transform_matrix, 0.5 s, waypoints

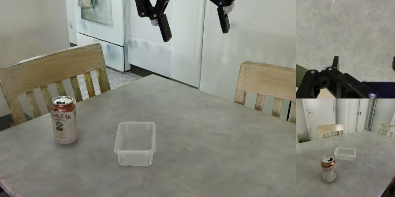R 391 -58 393, 24 -18 -95, -32 91 -25, 88. Camera -35 -377 538, 65 63 -43, 70 -71 0
matrix: -0.916 -0.324 0.237 0.391 -0.370 0.911 -0.182 -0.058 -0.157 -0.254 -0.954 0.393; gripper: 0.088

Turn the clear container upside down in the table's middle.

matrix: -0.571 -0.820 -0.044 0.502 -0.818 0.573 -0.043 0.012 0.061 0.011 -0.998 0.358
